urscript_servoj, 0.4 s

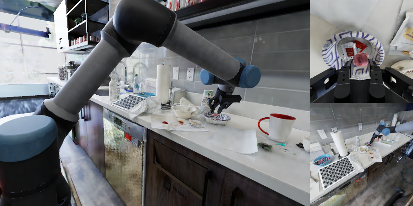R joints -200 -51 73 -122 -63 110, 803 -27 76, 30 38 -87, -80 61 -1, 29. Camera 18 -437 287, 62 75 -22, 77 -63 4
servoj([-3.4893, -0.8986, 1.2802, -2.1236, -1.0918, 1.9144])
rq_move(168)

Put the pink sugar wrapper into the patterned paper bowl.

servoj([-3.4628, -0.8765, 1.2562, -2.1092, -1.0886, 1.9053])
rq_move(254)
